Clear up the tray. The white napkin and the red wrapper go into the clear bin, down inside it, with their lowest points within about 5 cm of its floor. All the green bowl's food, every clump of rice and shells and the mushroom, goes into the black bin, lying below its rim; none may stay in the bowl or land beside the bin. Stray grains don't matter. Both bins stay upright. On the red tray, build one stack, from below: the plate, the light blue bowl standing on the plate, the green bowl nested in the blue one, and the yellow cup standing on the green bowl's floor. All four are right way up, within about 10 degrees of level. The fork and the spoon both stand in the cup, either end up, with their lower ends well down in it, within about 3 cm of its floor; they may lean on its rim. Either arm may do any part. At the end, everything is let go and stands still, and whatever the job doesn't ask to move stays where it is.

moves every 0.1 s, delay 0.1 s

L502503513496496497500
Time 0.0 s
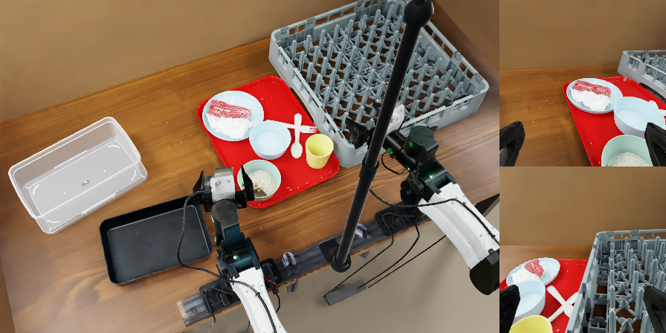C559 R569768457439501579579511561095 L479774415491507599599494510095

L503507526493492494500
L501516546484483488500
L493516557481472486500
L489505569481465485495
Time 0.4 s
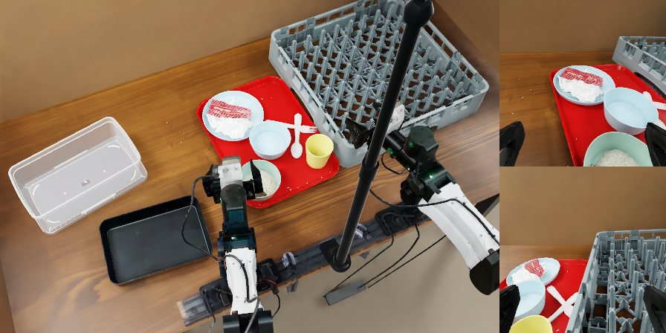C559 R569768457439501579579511561095 L485781425492523597599489511095

L487495574485461485495
L489491578488461484495
L494490579491462483500
L498492581492464482500
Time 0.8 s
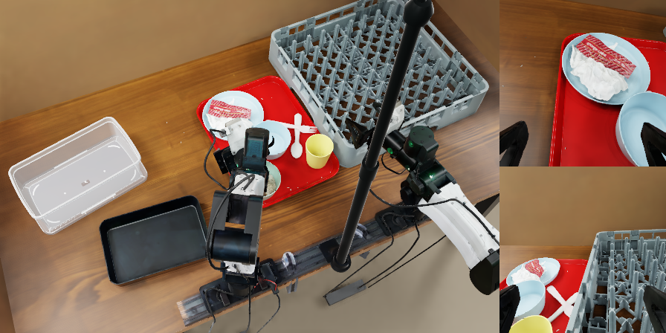C559 R569768457439501579579511561095 L485789445471553580591488541090

L503492583493465482500
L506493585494466482500
L509496585494468482500
L508496573497472485495
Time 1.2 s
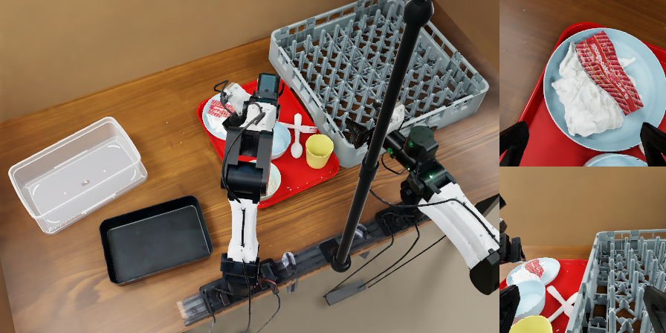C559 R569768457439501579579511561095 L487794471457578546567493574089

L509497562501477486495
L506495539504485490500
L502493525507490494500
L498493512506494497500
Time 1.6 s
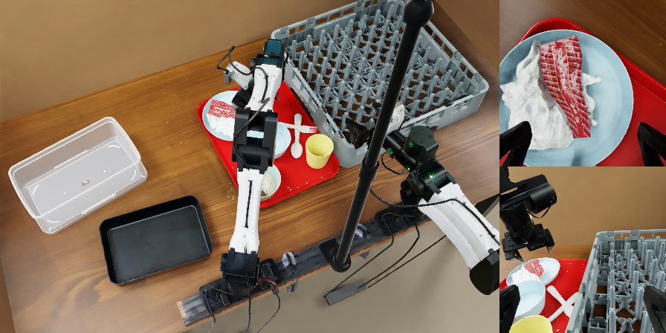C559 R569768457439501579579511561095 L491795487458585532550492586084

L497493509505496498500
L496495508503498499500
L496495508503498499500
L496496506
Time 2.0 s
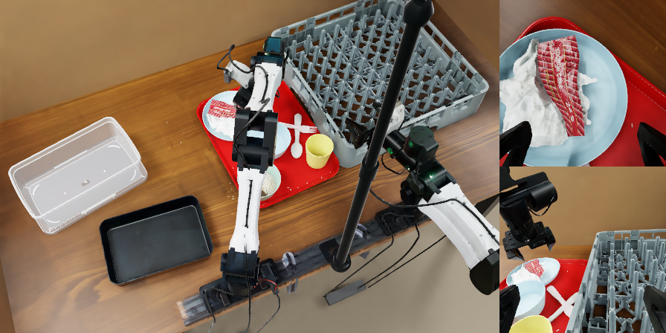C559 R569768457439501579579511561095 L491794488458585533547489588084

L496500503
L497501501
hold
hold
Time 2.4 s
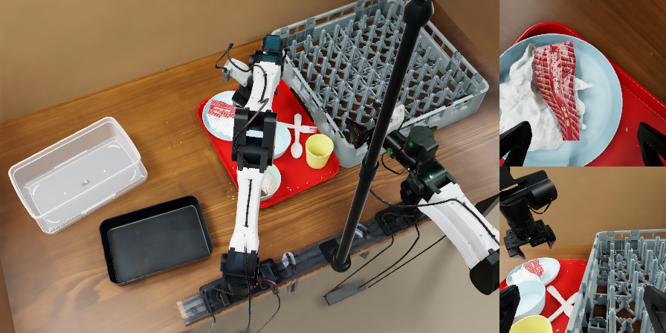C559 R569768457439501579579511561095 L491794490458585533546488588084

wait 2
L490505500499499500500
L480512500498498501500
L466521499496496501500
L458529498494496501500
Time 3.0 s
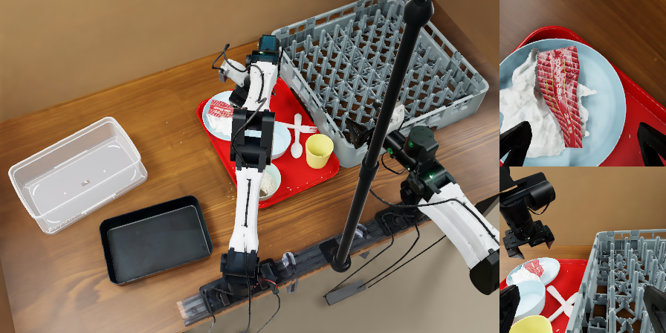C559 R569768457439501579579511561095 L487795490458585532543488589084

L467535495492498501500
L480537494491500501500
L495536493491502501500
L503536493491503500500
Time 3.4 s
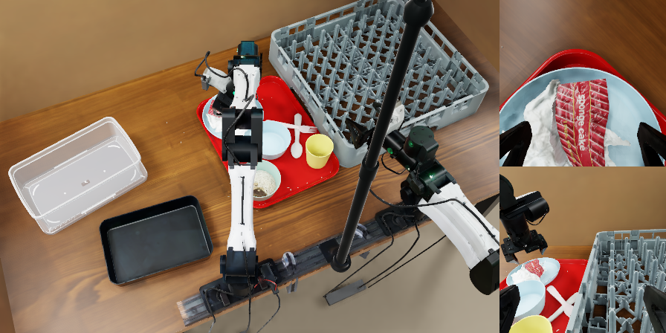C559 R569768457439501579579511561095 L475804489455586524538494592084

L503533493492503500500
L503531494492503500500
L503521496495503500500
L503512498497503500500
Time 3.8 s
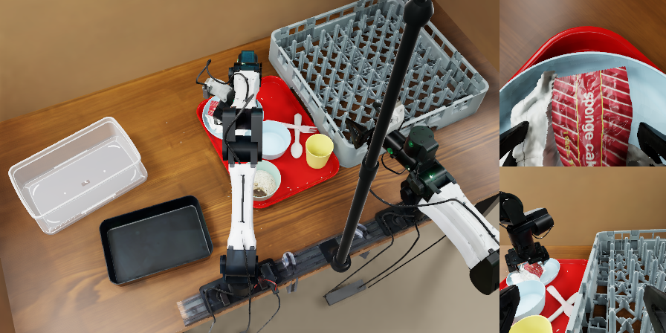C559 R569768457439501579579511561095 L475814487455588517538501592084

L502503499
L503503499
L503503499499502501460
L502503499499502501460
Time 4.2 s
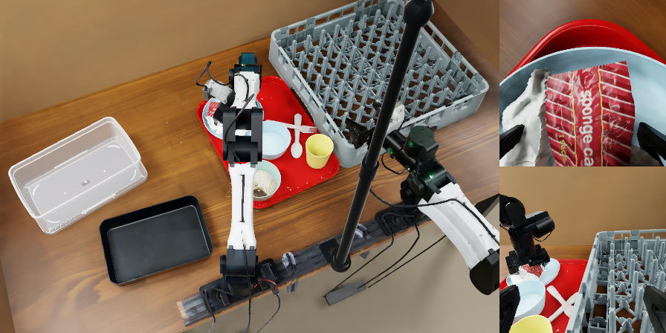C559 R569768457439501579579511561095 L475815487455588516538502592073

L502503499499502500460
L504505496497502499460
L504509493496502499465
L504511493496502499470
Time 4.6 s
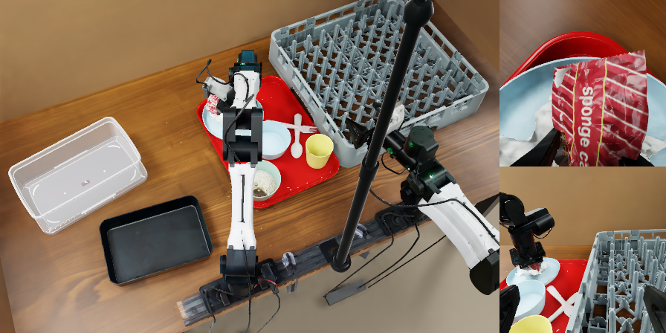C559 R569768457439501579579511561095 L475814488454587519538500592030

L504511493495502499471
L504511491495502499472
L504510493496502499472
L504488497500502499490
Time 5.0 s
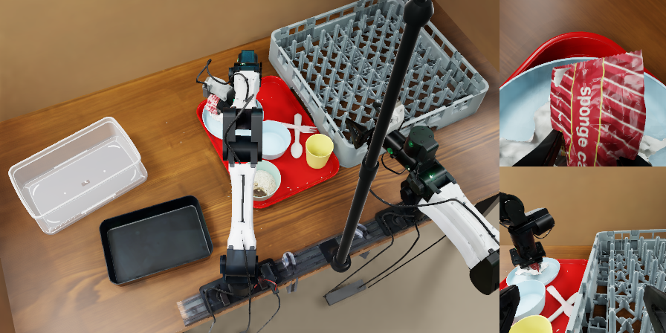C559 R569768457439501579579511561095 L475814489454587520539500592028

L504465500505502499490
L503450502509501499490
L502437503512501499490
L496429503514499500490
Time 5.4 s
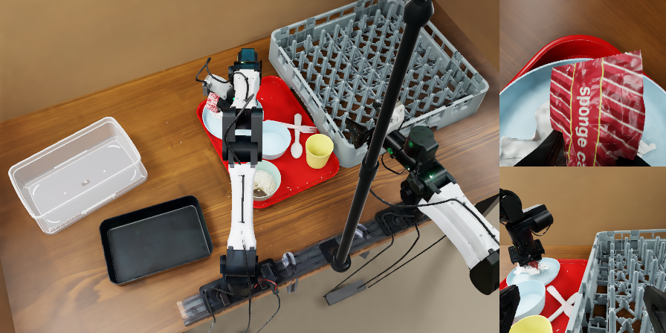C559 R569768457439501579579511561095 L475810489455587522540497592027

L490426503515498500490
L479432499514496501490
L469438495512494501490
L469453494509493501490
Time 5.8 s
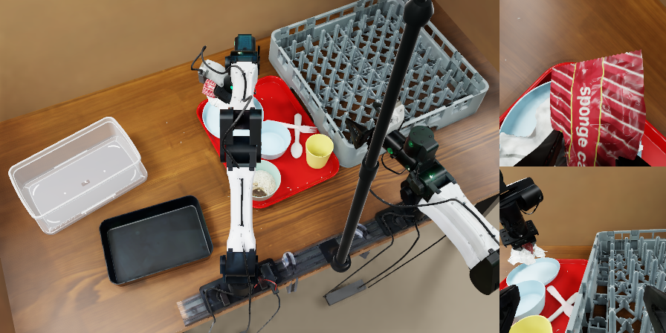C559 R569768457439501579579511561095 L473794490455584531538486591027

L474465495506494501490
L486473497505497501490
L493473500506498501490
L497473502506499501490
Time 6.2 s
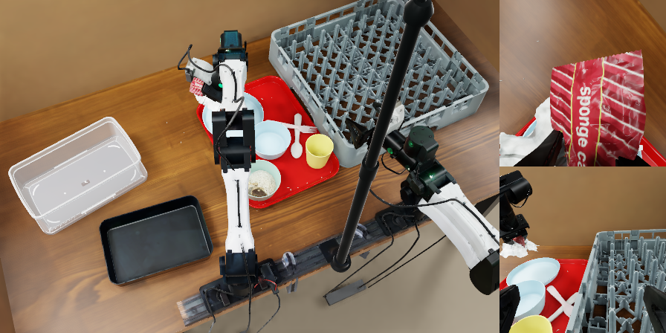C559 R569768457439501579579511561095 L465790488454584530533485593027

L497473502506499501490
L497473502506499501490
L497473502506499501490
L497474502506499501490
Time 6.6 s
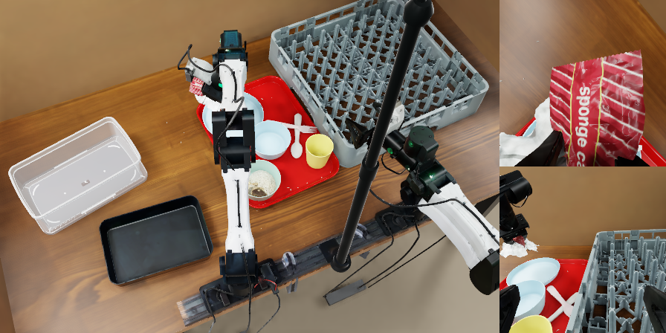C559 R569768457439501579579511561095 L465790489454583530533485593027

L497477501505499501490
L497484500504499501490
L498494499
L498502499
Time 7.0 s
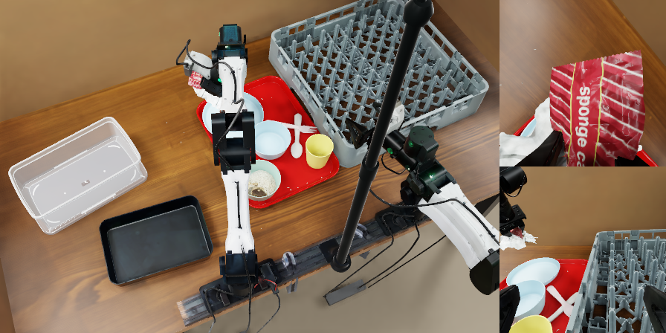C559 R569768457439501579579511561095 L465783489454582534533480592027

L499506499
L499506499
L499506499
L499506499
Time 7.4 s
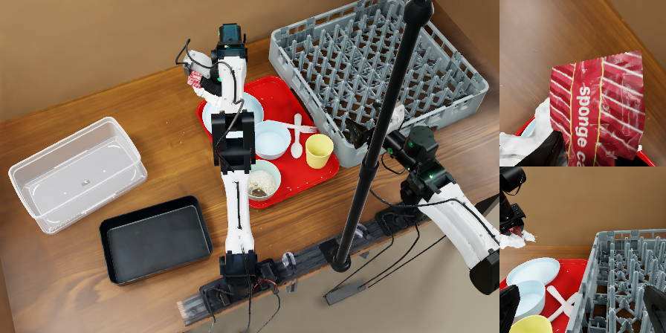C559 R569768457439501579579511561095 L465782489453581535533479592027

L500506499
L500506499
L500506499
L500505499
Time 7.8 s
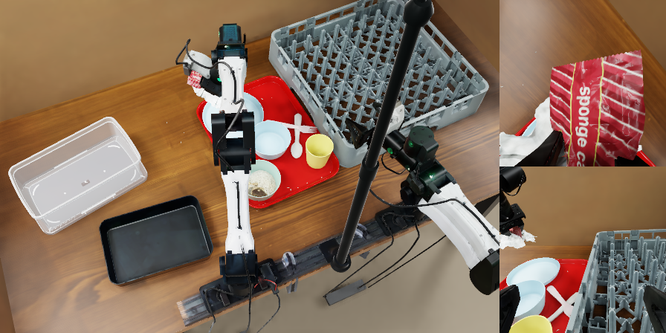C559 R569768457439501579579511561095 L465782489453581535533480592027

L500504499
L500504500
L500502500
hold
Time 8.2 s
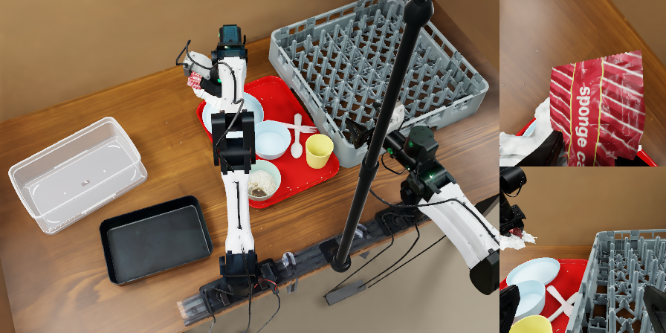C559 R569768457439501579579511561095 L465783489453581534533480592027

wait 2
R491505503497498497495 L490490494500498499490
R482510507493496495495 L480479487501496499490
R467520512486493490485 L462470475500493499490
R458522516483491487487 L450460467501491498490
R449516520482490486480 L441457460502489498490
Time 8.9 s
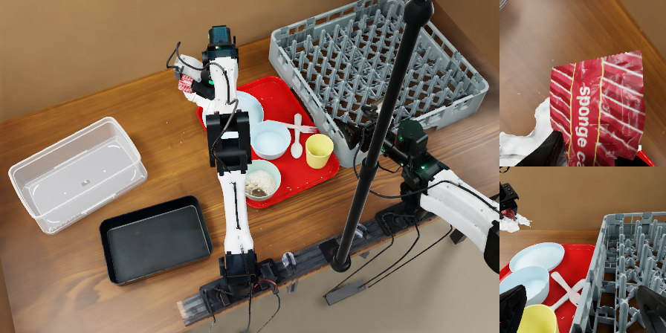C559 R564774459435512575576512564085 L458783485451582529528483594027

R444510523483489487486 L439461459502489498490
R440508525483488488479 L440472458500490498490
R437509525483487489485 L442481457499491498490
R437508522484486490481 L442488458499492498490
